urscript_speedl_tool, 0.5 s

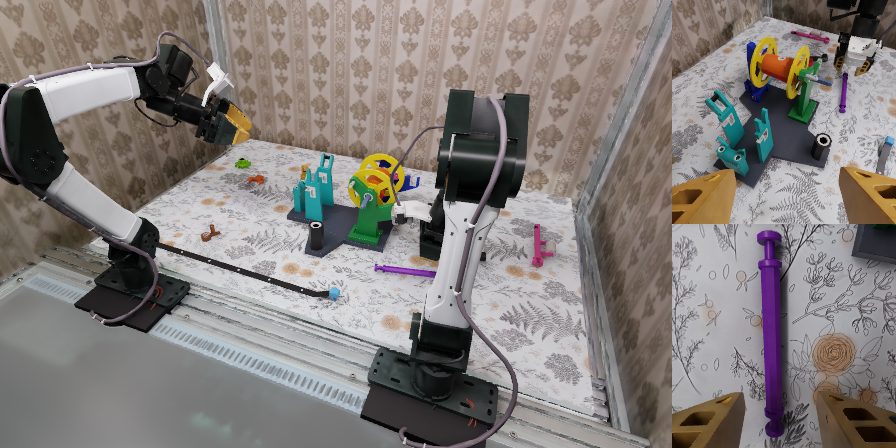R 189 529 652, -24 97 7, 19 -3 98, 39. L -194 322 799, 90 43 8, 11 -3 -99, 58. Camera 598, 0 58 82, 100 0 0

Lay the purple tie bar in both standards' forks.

speedl(in_tool([0.000, 0.002, 0.005, 0.00, 0.01, 0.00]), a=5) # right
rq_move(148) # right
speedl(in_tool([0.000, 0.000, 0.000, 0.00, 0.00, 0.00]), a=5) # left
rq_move(101) # left
